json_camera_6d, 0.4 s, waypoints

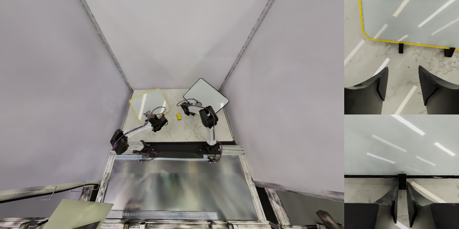R 265 -27 1073, 73 -13 67, 55 69 -47, 13. L -186 71 925, -47 -31 82, 79 -57 24, 55. Camera 949, -2 -50 -86
{"right": {"position": [0.265, -0.027, 1.073], "rotation": [0.399, -0.714, -0.575, 0.554, 0.687, -0.470], "gripper": 0.013}, "left": {"position": [-0.186, 0.071, 0.925], "rotation": [-0.393, -0.763, -0.513, 0.788, -0.567, 0.239], "gripper": 0.055}}

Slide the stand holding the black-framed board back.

{"right": {"position": [0.270, 0.010, 1.041], "rotation": [0.358, -0.763, -0.539, 0.687, 0.606, -0.401], "gripper": 0.000}, "left": {"position": [-0.187, 0.071, 0.925], "rotation": [-0.392, -0.763, -0.513, 0.788, -0.566, 0.240], "gripper": 0.055}}
